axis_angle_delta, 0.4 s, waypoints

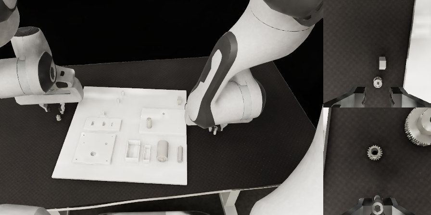R 429 -211 40, 0 -1 -100, -1 -100 1, 12. L 533 300 56, 0 0 -100, 0 -100 0, 28. Camera -122 3 726, 69 -5 -73, -7 -100 0

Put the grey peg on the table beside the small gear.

right position: -0.9 -0.5 -0.9; rotation: 0.36 0.18 0.92 1.0; gripper: 0.0
left position: 0.0 0.0 0.0; gripper: 3.0
